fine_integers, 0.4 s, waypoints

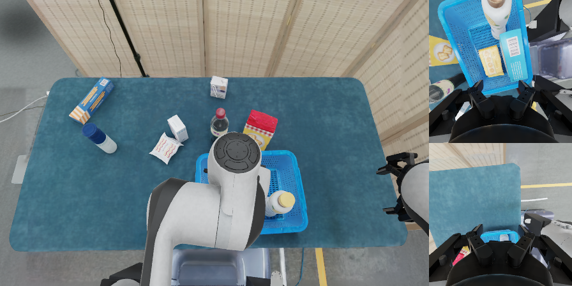R 385 -406 299, 0 0 -100, -100 -3 0, 84. L 358 -16 210, 0 0 -100, -99 11 0, 85. Camera 245 10 848, 36 2 -93, 11 -99 2
38452,-40633,29922,22492,-21890,1,8448,35775,-1580,21034,-20941,23383,10,8492

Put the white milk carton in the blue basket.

38458,-40630,29923,22492,-21901,14,8489,49079,8649,19077,-16266,26863,-93,8467
